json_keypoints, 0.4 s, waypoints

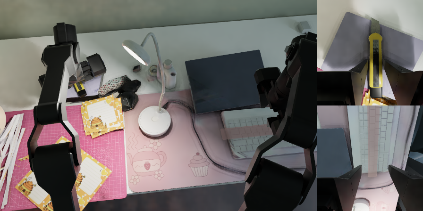R 339 -344 121, 0 -1 -100, -100 1 0, 52. L 563 182 42, 38 15 -92, 37 -93 0, 29. Camera 46 -23 773, 48 -5 -88, -11 -99 0
{"right": {"points": [338.7, -343.2, 240.5, 375.0, -344.3, 120.6, 303.1, -343.7, 120.5]}, "left": {"points": [517.8, 164.4, 151.5, 571.9, 158.9, 41.7, 553.7, 204.8, 41.6]}}

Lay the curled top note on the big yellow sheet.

{"right": {"points": [338.6, -343.2, 240.6, 375.2, -344.3, 120.7, 302.8, -343.8, 120.5]}, "left": {"points": [516.8, 164.4, 159.6, 579.9, 135.7, 49.8, 543.7, 227.8, 49.5]}}
